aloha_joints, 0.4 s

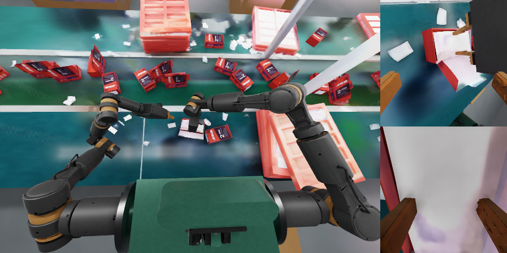R joints 16 115 125 64 144 -47 -20, 371 -13 60, -10 3 -99, -98 18 11, 45. L joints -127 -84 134 -131 -51 104 -66, 374 129 180, 4 -63 -77, -24 -76 61, 72. Camera 108 45 857, 30 -5 -95, -2 -100 5
[-2.212, -1.473, 2.337, -2.281, -0.888, 1.808, -1.147, 1.00, 0.278, 2.008, 2.184, 1.122, 2.511, -0.828, -0.348, 0.62]

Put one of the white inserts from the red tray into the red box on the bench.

[-2.212, -1.473, 2.337, -2.281, -0.888, 1.808, -1.147, 1.00, 0.273, 2.010, 2.181, 1.121, 2.510, -0.823, -0.346, 0.83]
